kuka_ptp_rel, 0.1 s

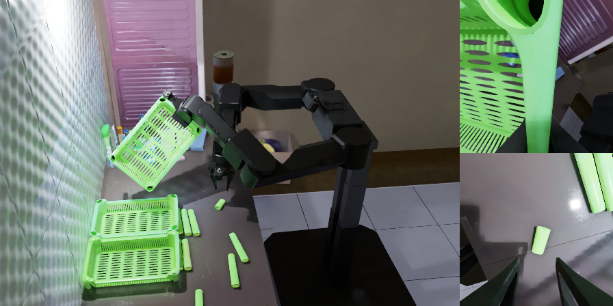R joints -88 6 92 -84 -88 -6 74, 558 108 90, 8 21 -97, 95 -30 2, 41. L joints 93 -16 -63 68 107 13 -69, 686 -37 325, 21 -75 -63, -67 -58 47, 13. Torso joints 120. Base. Camera 721 1526 1223, -11 -82 -56, -99 13 0

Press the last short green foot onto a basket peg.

R: PTP_REL {A1 -0.89, A2 -1.83, A3 2.77, A4 1.13, A5 -1.56, A6 -0.50, A7 -0.41}
R: GRIP(41.4)
L: PTP_REL {A1 0.13, A2 0.32, A3 -0.09, A4 -0.46, A5 0.12, A6 0.86, A7 -0.11}
L: GRIP(0.0)
